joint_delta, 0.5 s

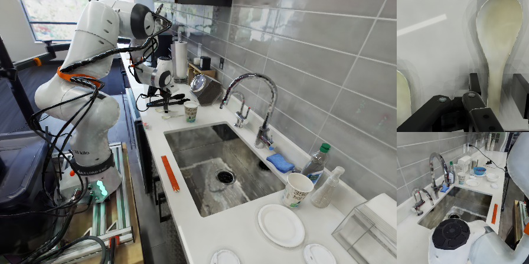R joints 48 36 5 -114 2 158 68, 377 522 15, 3 15 -99, 30 94 15, 34. Camera 126 -602 628, 33 76 -56, 93 -36 6

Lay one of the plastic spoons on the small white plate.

R500502499503499501501466
